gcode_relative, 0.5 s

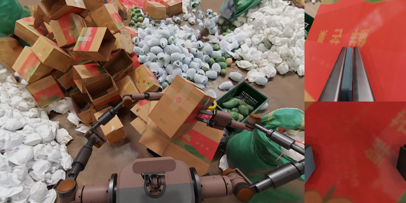R 395 -304 1012, 32 94 7, 8 -10 99, 70. L 561 -143 1000, 11 -98 -19, -64 -22 74, 0. Camera -119 12 1940, 56 -3 -83, -6 -100 -1

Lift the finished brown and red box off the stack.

T1 G91 G1 X15.6 Y13.4 Z-5.9 A6.0 B6.6 C-1.1 S69.9
T2 G91 G1 X17.5 Y11.5 Z-8.9 A-0.9 B8.9 C2.0 S0.0
